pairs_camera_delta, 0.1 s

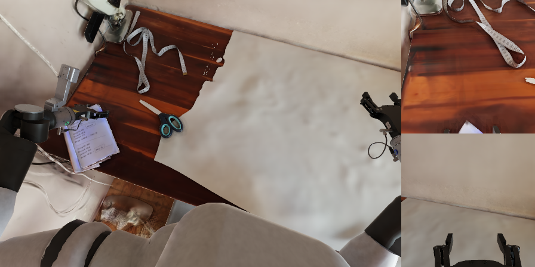R 506 -102 627, 3 -81 58, 100 4 1, 70. L -380 -87 813, 19 -22 96, 94 33 -11, 70. Camera 756, 0 -35 -94

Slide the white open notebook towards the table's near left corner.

L: position x=+1 y=+13 z=-15 rotation rx=+1.5 ry=+0.8 rz=-0.8
